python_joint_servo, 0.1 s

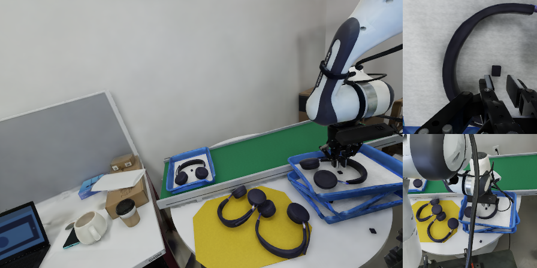R joints -23 27 -3 -133 -1 159 -6, 457 -224 123, -3 0 -100, 33 94 -1, 24. Camera 58 315 599, 90 -17 -40, -28 -93 -24
arm.servo_j([-0.408, 0.474, -0.044, -2.316, -0.010, 2.772, -0.096])
arm.gripper.move(0.024)

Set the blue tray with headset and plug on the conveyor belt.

arm.servo_j([-0.273, 0.332, -0.110, -2.362, -0.121, 2.656, 0.073])
